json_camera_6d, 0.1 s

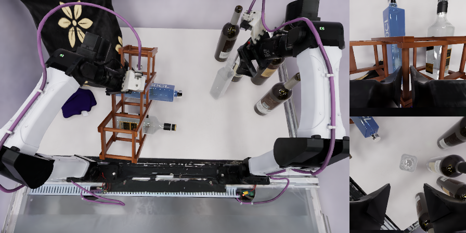R 232 -177 634, -50 -14 85, 64 -72 26, 67. L -160 -96 680, 59 17 79, -12 99 -12, 12. Camera 830, 0 -33 -94
{"right": {"position": [0.232, -0.177, 0.634], "rotation": [-0.575, -0.684, -0.449, 0.645, -0.717, 0.265], "gripper": 0.067}, "left": {"position": [-0.160, -0.096, 0.680], "rotation": [0.796, 0.024, -0.605, -0.120, 0.986, -0.120], "gripper": 0.012}}

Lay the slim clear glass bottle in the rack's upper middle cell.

{"right": {"position": [0.230, -0.183, 0.640], "rotation": [-0.589, -0.672, -0.450, 0.635, -0.728, 0.257], "gripper": 0.067}, "left": {"position": [-0.160, -0.096, 0.680], "rotation": [0.797, 0.024, -0.604, -0.120, 0.986, -0.119], "gripper": 0.000}}
